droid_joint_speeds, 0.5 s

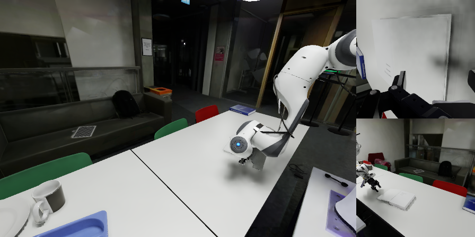R joints -3 28 19 -134 -76 115 70, 456 -49 65, 11 -80 -59, -11 58 -81, 84. Camera 225 757 589, 66 -64 -39, -68 -73 4

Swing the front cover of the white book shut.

[-0.01, 0.00, 0.00, 0.00, 0.00, 0.00, 0.00, 0.00]
